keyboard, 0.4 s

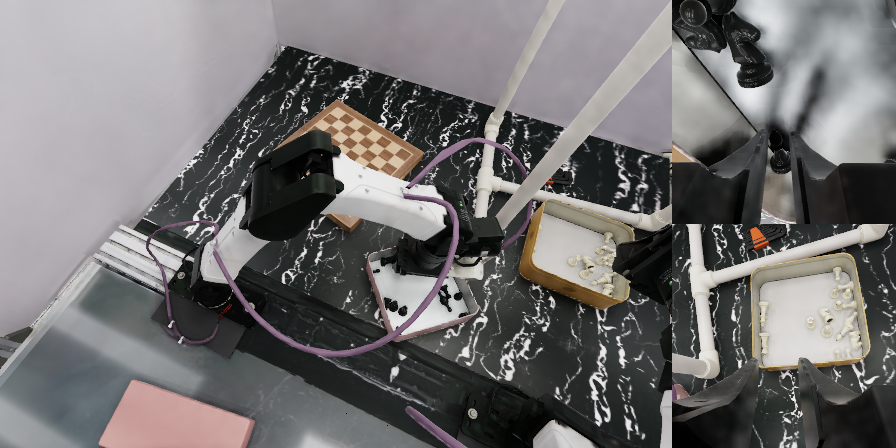R 445 475 223, 38 43 82, 86 16 -49, 30. L 140 692 301, 3 98 19, -14 19 -97, 16. Camera 712, 1 87 49, 100 -1 0

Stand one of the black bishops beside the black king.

R> x1 L> x1
